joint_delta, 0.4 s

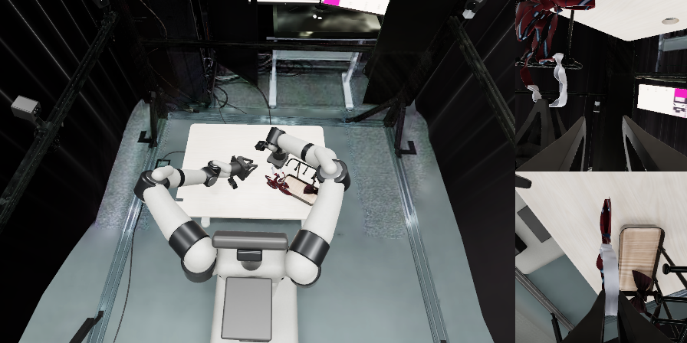R joints -95 22 -90 -77 64 64 -35, 455 -91 255, -1 0 -100, 86 -51 -1, 9. L joints -86 38 -111 -92 -88 21 10, 465 18 252, 52 -74 -42, 78 62 -12, 31. Camera -199 -27 1287, 52 2 -85, 3 -100 0

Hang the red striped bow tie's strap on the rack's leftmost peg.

R546490496521498483534491 L500500500500500500500501
